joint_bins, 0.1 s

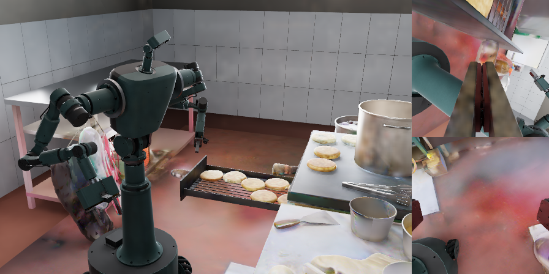R joints 76 -82 68 140 -17 -76 -157, 355 -421 122, 55 0 -84, -3 -100 -1, 86. L joints -43 -104 53 -144 -83 88 -1, 199 327 117, 41 -72 -56, 40 -41 82, 0. Base. Head 20 54. Camera 1462 -1316 950, -56 76 -34, 81 59 0

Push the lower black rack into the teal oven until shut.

128 128 128 128 128 128 128 255 136 122 136 133 128 112 144 0 128 128 128 128 128
